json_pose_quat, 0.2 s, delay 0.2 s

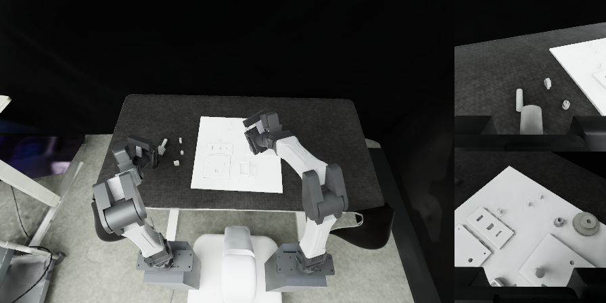R 434 -81 89, 52 39 -76, 60 -80 0, 34. L 405 341 54, 84 -30 -45, -34 -94 0, 29. Camera -122 18 969, 52 2 -85, 3 -100 -1
{"right": {"position": [0.434, -0.081, 0.089], "rotation": [0.111, -0.890, -0.295, -0.331], "gripper": 0.034}, "left": {"position": [0.405, 0.341, 0.054], "rotation": [0.088, 0.840, -0.147, 0.515], "gripper": 0.029}}

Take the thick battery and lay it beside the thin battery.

{"right": {"position": [0.436, -0.087, 0.079], "rotation": [0.076, -0.926, -0.218, -0.300], "gripper": 0.036}, "left": {"position": [0.394, 0.355, 0.029], "rotation": [0.071, 0.854, -0.106, 0.504], "gripper": 0.018}}
